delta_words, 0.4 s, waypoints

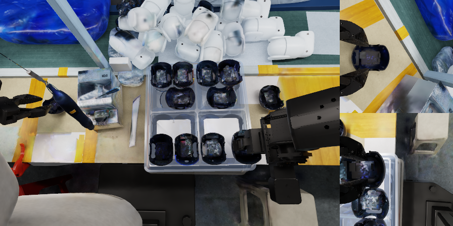R 202 620 64, 0 100 0, -100 0 -3, 38. L -518 709 246, 34 82 45, 80 0 -61, 49. Camera 789, -4 96 27, 100 5 0

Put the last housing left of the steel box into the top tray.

R left 4 down 6 near 2 tipaway 0 close 13 L right 15 down 20 away 20 cw 1 close 1
